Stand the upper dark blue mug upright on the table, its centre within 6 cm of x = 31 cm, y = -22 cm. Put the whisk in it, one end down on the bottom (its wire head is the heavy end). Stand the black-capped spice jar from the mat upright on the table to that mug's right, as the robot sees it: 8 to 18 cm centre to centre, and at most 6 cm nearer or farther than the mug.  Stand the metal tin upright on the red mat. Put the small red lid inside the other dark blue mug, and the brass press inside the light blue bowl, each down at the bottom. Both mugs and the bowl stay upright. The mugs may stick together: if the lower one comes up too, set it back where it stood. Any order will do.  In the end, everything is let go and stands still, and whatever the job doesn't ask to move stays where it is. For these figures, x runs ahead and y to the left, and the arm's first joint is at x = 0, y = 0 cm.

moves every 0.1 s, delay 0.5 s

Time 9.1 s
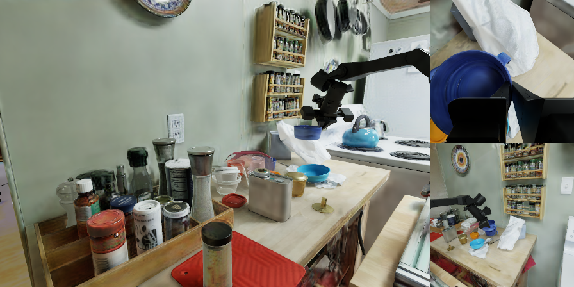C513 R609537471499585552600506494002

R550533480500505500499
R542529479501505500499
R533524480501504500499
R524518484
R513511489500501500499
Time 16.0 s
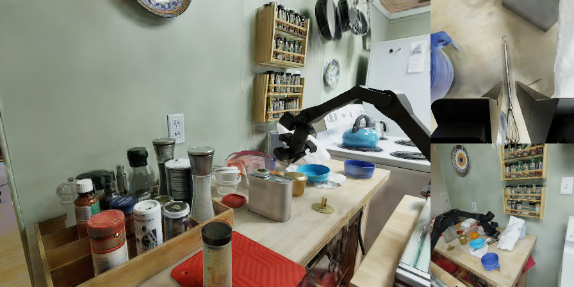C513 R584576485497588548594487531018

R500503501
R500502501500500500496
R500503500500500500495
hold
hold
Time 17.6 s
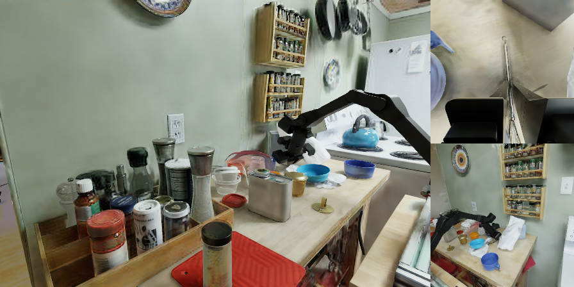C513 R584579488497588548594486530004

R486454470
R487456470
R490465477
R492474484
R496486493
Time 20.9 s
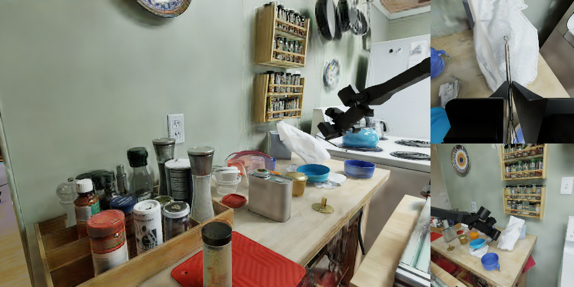C513 R621547480475570567593497538004

R509503493504499499497
R502501497
hold
hold
hold
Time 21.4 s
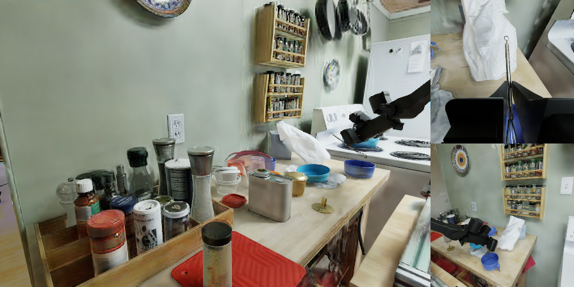C513 R637549473472556578591490540004

hold
R500507499
R500512500
R500515500
R500514500
R500514500
R500516500
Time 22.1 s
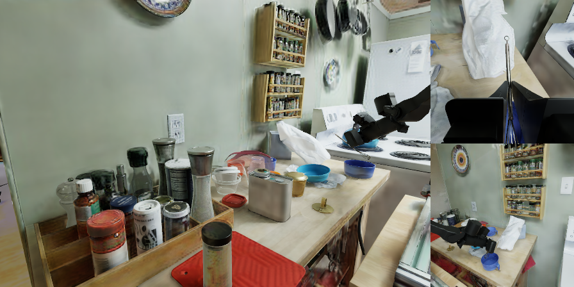C513 R638549471472554579591488540004

R500514500
R501513500
R499514500
R499514500
R500515499
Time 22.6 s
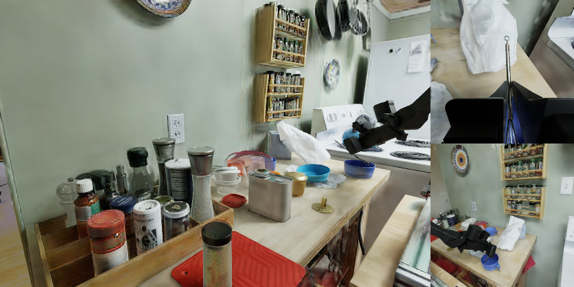C513 R638556471472554579591488540004

R501515500
R501510500
R499504500
hold
R500501500499500500514
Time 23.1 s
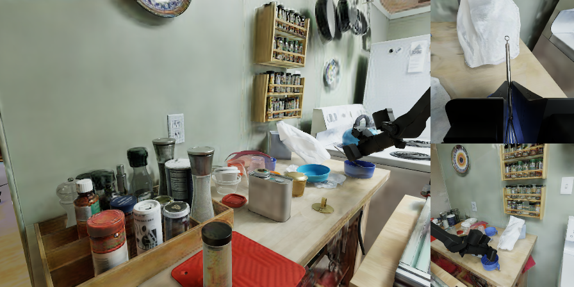C513 R638563471472554579591488540004

R501501500499500500513
R500500500500500500512
hold
hold
hold
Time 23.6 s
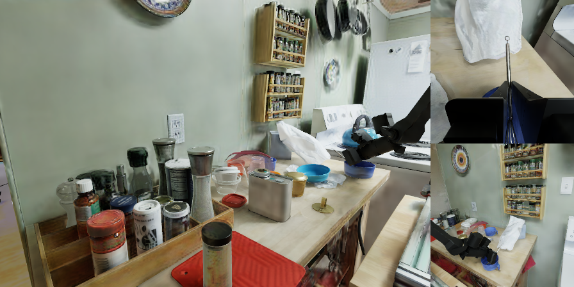C513 R638566471472554579591489540005

hold
hold
R503492494
R505485486
R509476478500500500507
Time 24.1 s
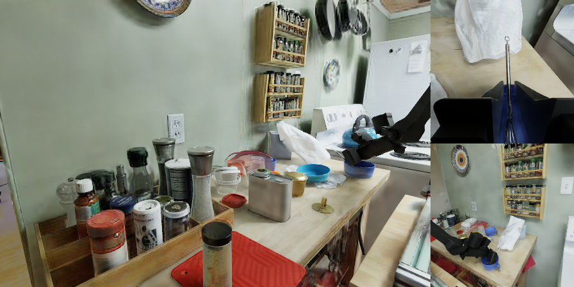C513 R638567471472555579591489540016

R510471473500500500507
R509475477500500500540
R506482482500500500540
R503491491500500500539
R501497497500500500518
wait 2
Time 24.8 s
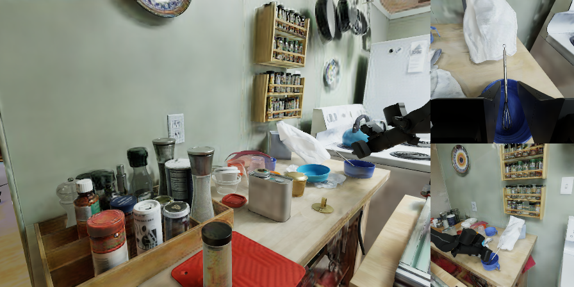C513 R641556462472554579591489540030

hold
R499499500
R493498502499498500500
R483496505499495500500
R473495508498493500500
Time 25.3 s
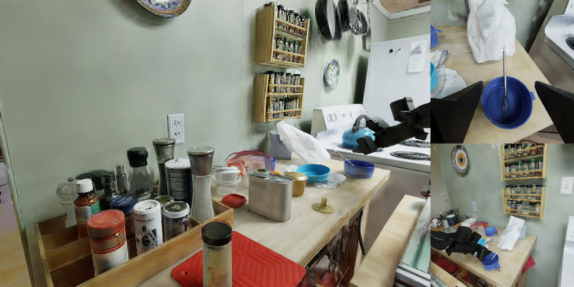C513 R642553459472555579591489540076

R464494509497492501500
R456493508497490501500
R446491507497488500500
R437491504496486500500
R430491499495486500500
R423492493495485499500
R416492485495483498500
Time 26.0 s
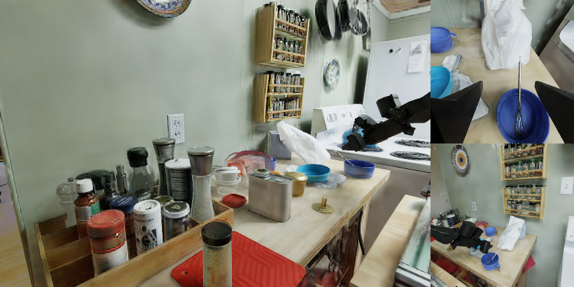C513 R628550463462557572585491552076

R411492475495482498500
R409493465495481498500
R408494454495481497500
R409495443495481497500
R413496432496481496500
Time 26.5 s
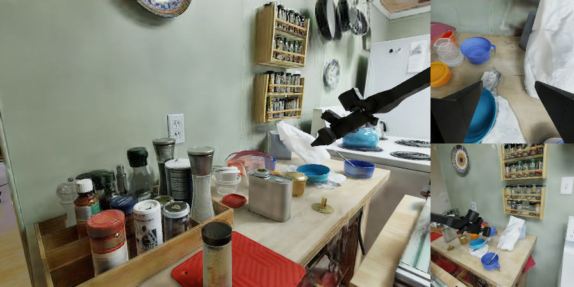C513 R596547462447563557570495571076

R418498422497481496500
R427499414497481495500
R435500406498481495500
R445500402498482495500
R456502401499483496500
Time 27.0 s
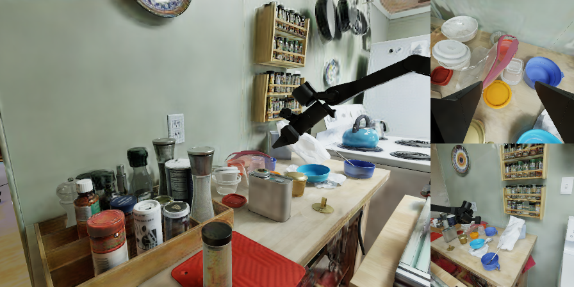C513 R550545441435570532543499590076

R466503401499484496500
R476504404500485496500
R485504409501486496500
R492503416501488497500
R497503426500489498500
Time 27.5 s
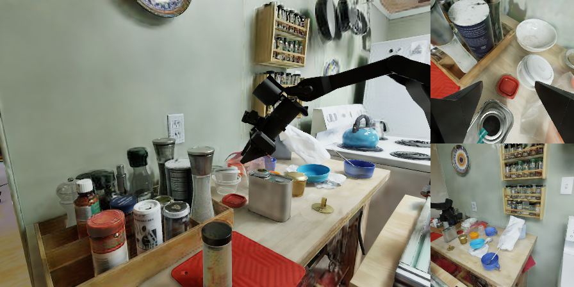C513 R516545395435576507511500599076

R501503437500491498500
R503503450501493498500
R503502463501495499500
R502501479500497500500
R501501492
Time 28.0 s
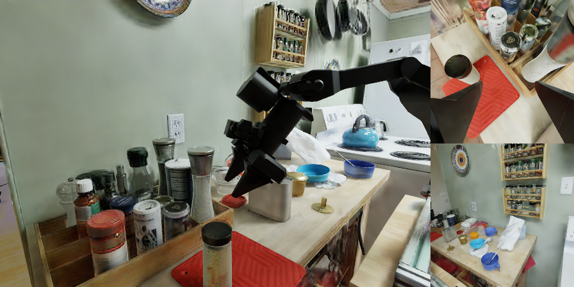C513 R506547350441580492486500599076

hold
hold
hold
hold
hold
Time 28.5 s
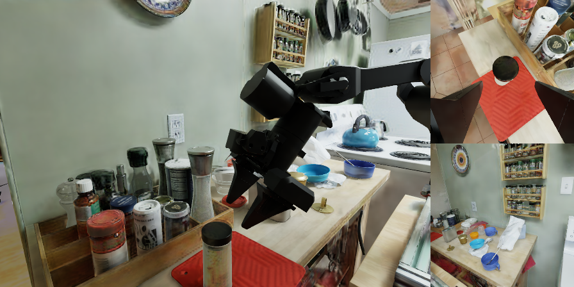C513 R507549330443581487477500597076

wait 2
R498505499
R494510498
R493513496
R495508498
R495508498
R493510498
R493513497
R492511498
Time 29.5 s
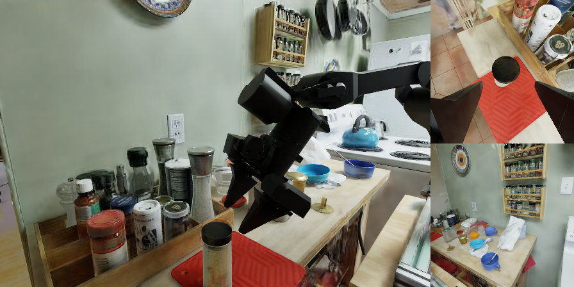C513 R505552330444581487477500597076

R492512497
R492512497
R492512498
R495507499
R495507500
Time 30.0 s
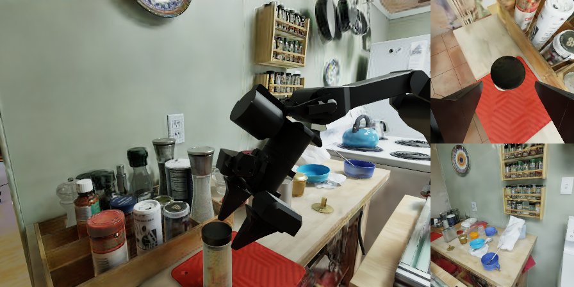C513 R503557329444581487477500597076

R493508498
R494509498
R496504500500499500460
R499501501500499500460
R500498499500500500460
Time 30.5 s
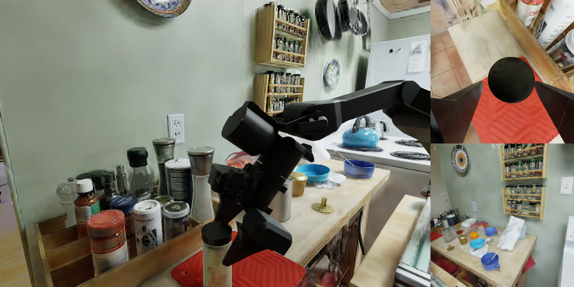C513 R500563328443581487477500597076

R500500500500500500460
R500499500500500500460
R500499501500500500460
R499500501500500500460
R505489502
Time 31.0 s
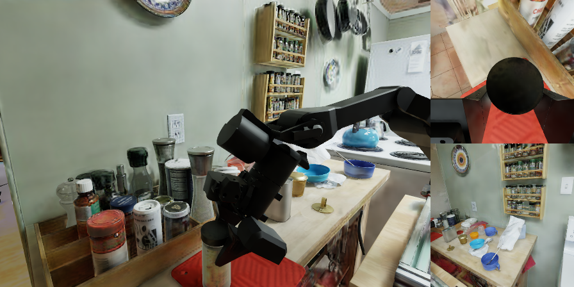C513 R498565327444581486476500597042

R511476503
R526467506
R538460508
R545461510
R545460511
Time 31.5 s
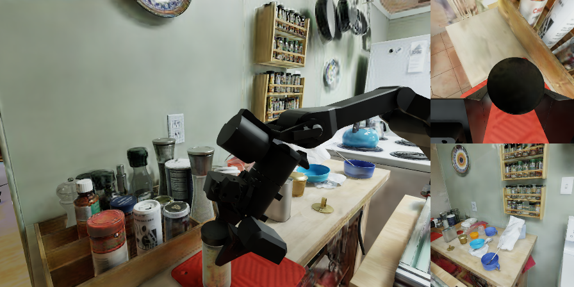C513 R498565328444582486476500597042

R545460512
R546461511
R544462511
R543463510
R533472508
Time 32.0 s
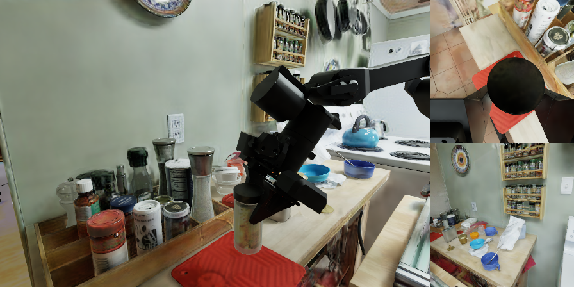C513 R514548332444582486476500597042

R524480505
R511490502
R503497500
R499499499
hold
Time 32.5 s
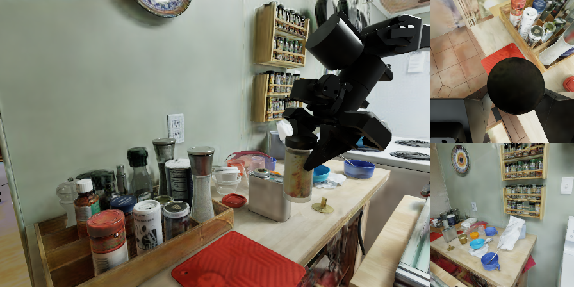C513 R535528337443581486476500597042

hold
hold
R500498500
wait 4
R499501502
R498500510500503500490
R495501522500506500490
R493502535500508500490
R492503546500511500490
R493504556500513500490
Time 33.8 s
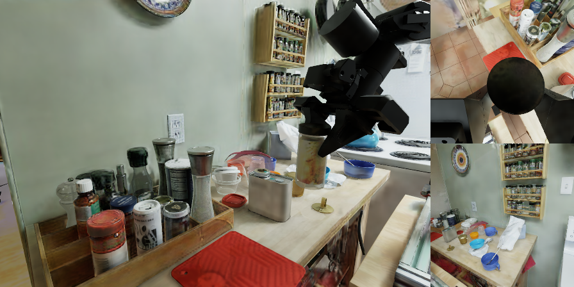C513 R540525338443581486476500597042

R496504564500515500490
R500504574500517500490
R505504581500519500490
R512505587500520500490
R520505590500521500490
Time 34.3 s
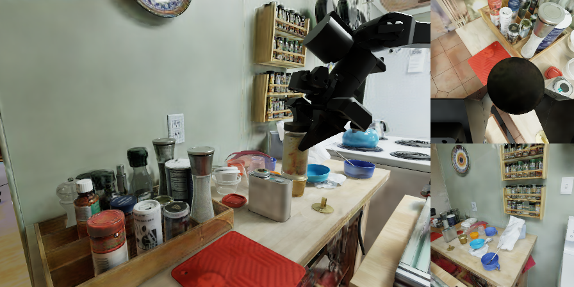C513 R537526357442581495492500600042

R530506593500523500490
R539506594500524500490
R549506592500524500490
R559506589500525500490
R568507584500525500490
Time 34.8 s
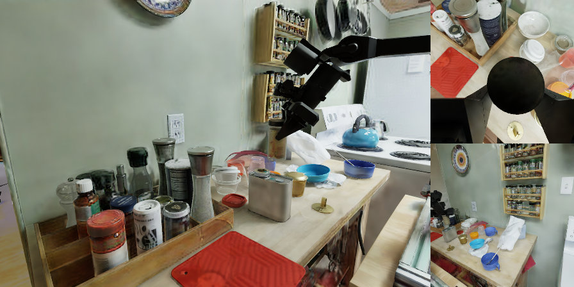C513 R540528393443581513521500598042

R576507577500525500490
R582506569500525500490
R586507560500524500490
R589506549500524500490
R591506540500523500490
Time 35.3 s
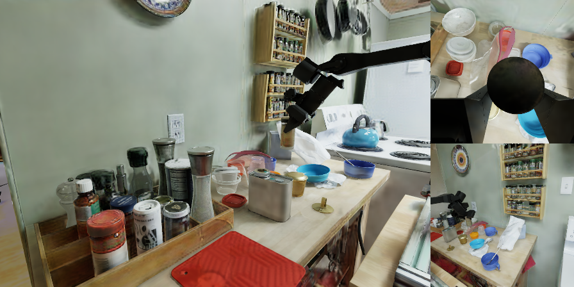C513 R564531439453581535560500580042

R590506530500522500490
R587505521500521500490
R583505514500520500490
R576505507499518500490
R568504502500516500490
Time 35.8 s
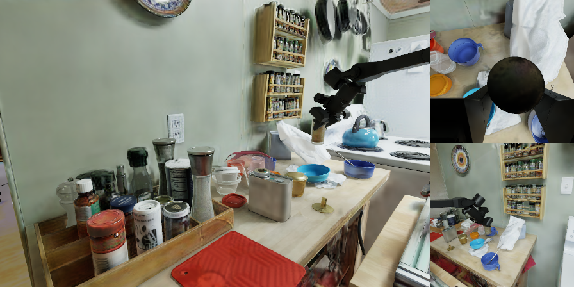C513 R607534469472581551588500548042

R560503498500514500490
R550504496500511500490
R540503495500509501490
R528502496500507500490
R517501497500504500490
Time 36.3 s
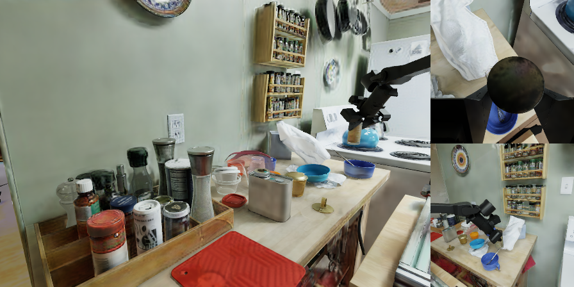C513 R649536477492581558599500515042

R506501499
hold
hold
hold
hold
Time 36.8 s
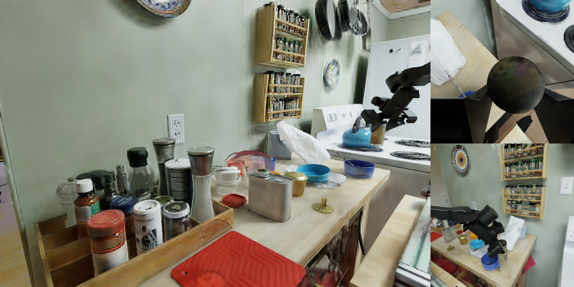C513 R670538475501581558600500498042

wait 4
R500506500
R500512500
R499515500
R500513500
R500512500
R500513500
R500514500
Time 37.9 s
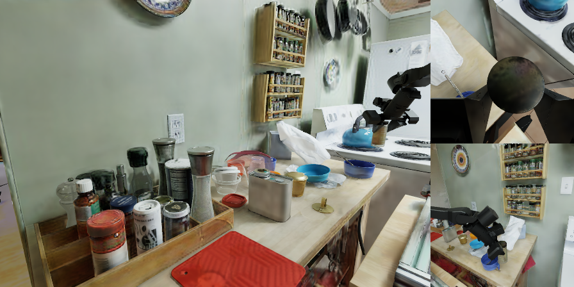C513 R671539475501581558600500497042

R500515500
R500513500
R500513500
R500514500
R500515500
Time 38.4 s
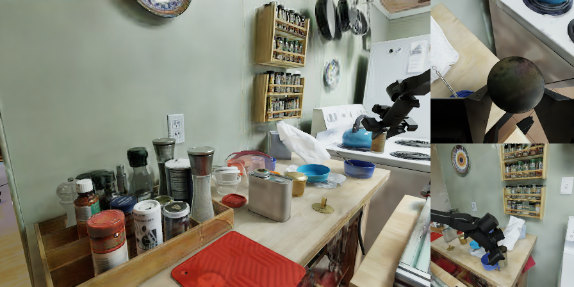C513 R671546474501581558600500497042

R500515500
R500514500
R500514501
R500515500
R501512500
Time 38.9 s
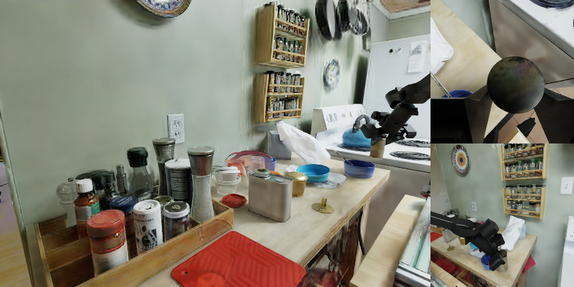C513 R671554474501581558600500497042

R500512500
R500514500
R500514500
R500508500
R499502500
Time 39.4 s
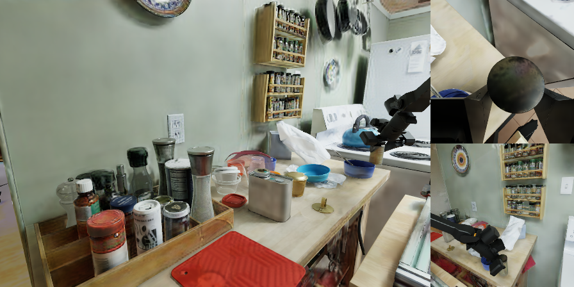C513 R671560474501581558600500497042

R500501500500500500529
R500501500500500500529
R500500500500500500528
R500500500500500500508
hold
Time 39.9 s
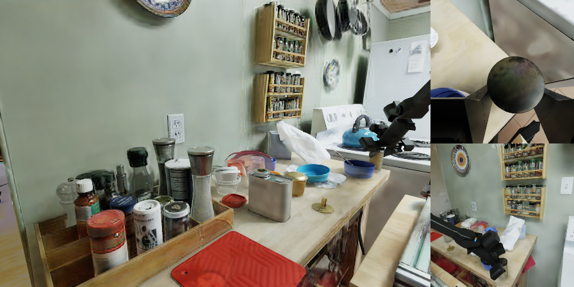C513 R671565474501581558600500497042

hold
hold
hold
R500490495
R500482488
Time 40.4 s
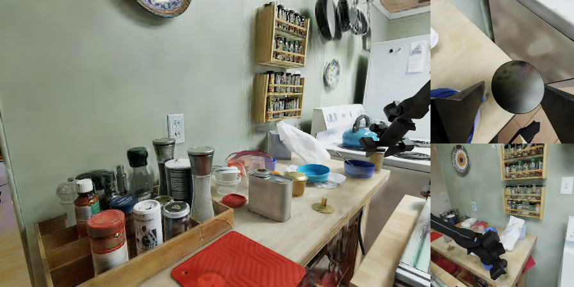C513 R671565474501581559600500497070

R499468480
R499461474
R490459470500500500507
R480462467500500500507
R475466468500500500511
R476469469500500500506
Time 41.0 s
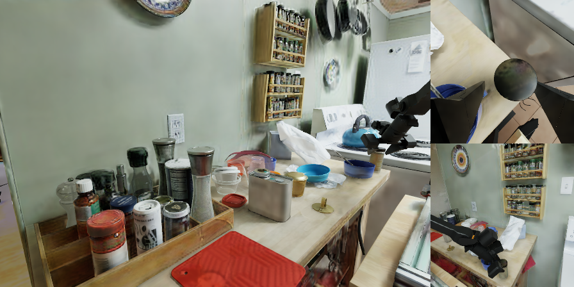C513 R670560471501581559600500497070

R482477477500500500507
R486483484
R494493492
R498497497
hold
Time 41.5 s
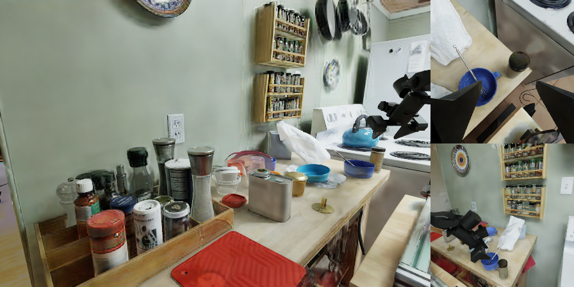C513 R663540456501581559600500498082

hold
hold
R498501501
R492502503499498500500
R481502504498496501500
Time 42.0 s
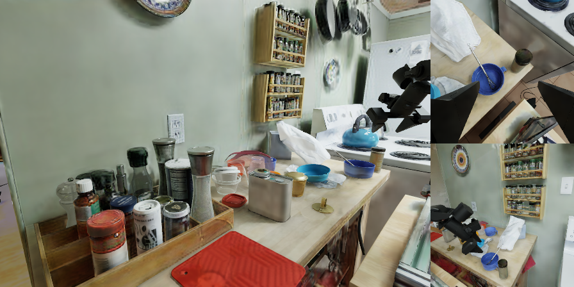C513 R658534451502581559600500497085

R471501507498494501500
R462502508498493501500
R453503507497491501500
R445503504497490501500
R437505500497489501500
R430505495497488500500
R425506489496487499500
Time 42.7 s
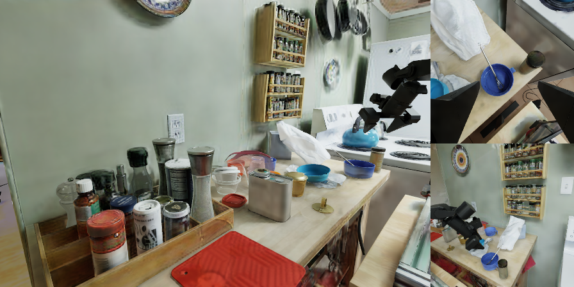C513 R649535453497582557600501504085

R421506482497486499500
R420507474497486499500
R420508465497486499500
R422507457498486499500
R425509449499485499500
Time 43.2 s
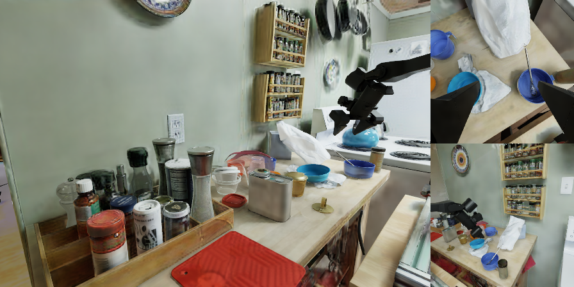C513 R619537454486585551597502523085

R431508444499486499500
R438508438499486499500
R445508436500487499500
R453508436501488499500
R461507437501489499500
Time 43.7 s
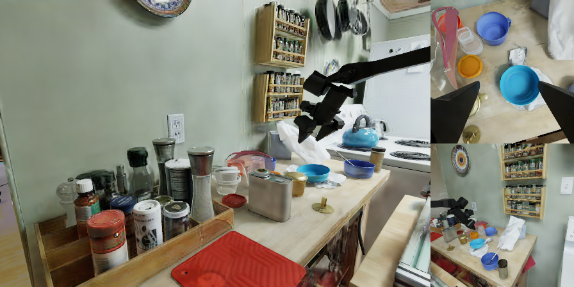C513 R579541438476587543588501547085

R469507442500491499500
R477507449500492499500
R484505458501494500500
R489503468501495500500
R494501482
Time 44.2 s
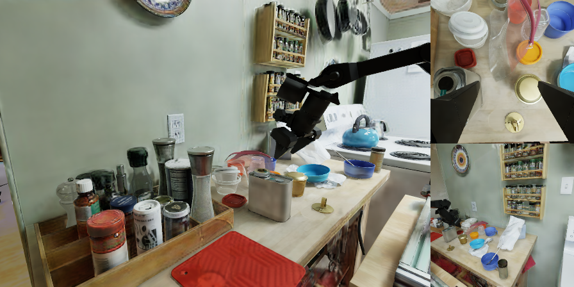C513 R550546407469588536575499566085

R497500493
hold
hold
hold
hold
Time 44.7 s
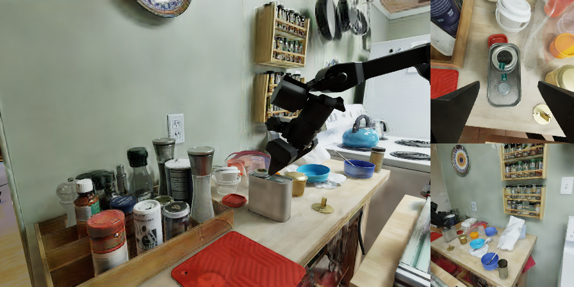C513 R540549385466588533566498575085

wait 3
R499507502
R497511503
R496515503
R496512502500501500500
R497513503
R496513504
R495514505
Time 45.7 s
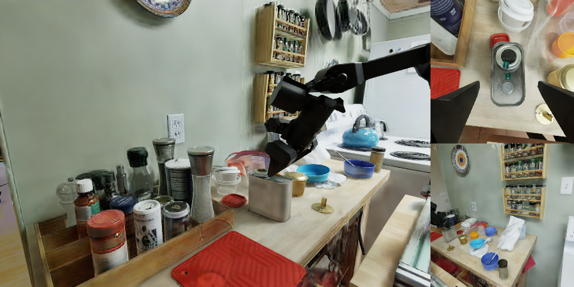C513 R539550385466588534567498574085

R495513505
R496513504
R495512504
R495512504
R497508503500501500460
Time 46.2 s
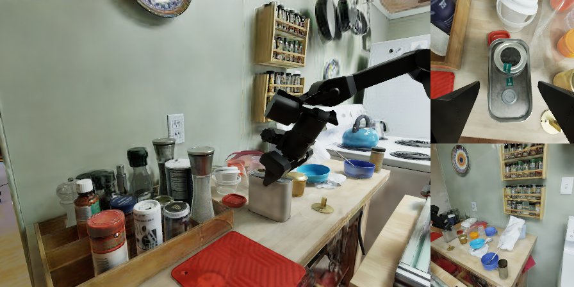C513 R537557386466588534568497574085

R500503500500501500460
R500500500500500500460
R500500500500500500460
R500500500500500500460
R500500500500500500460
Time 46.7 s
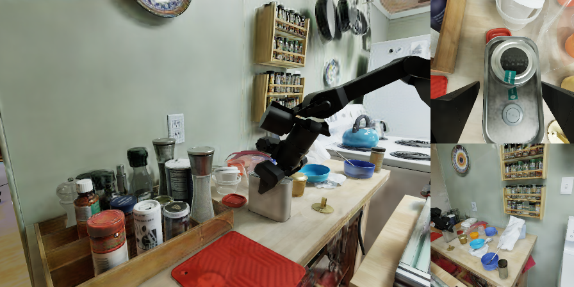C513 R535563389467588534568497574071

R502490499
R502479496
R506467486
R512461477
R515459474
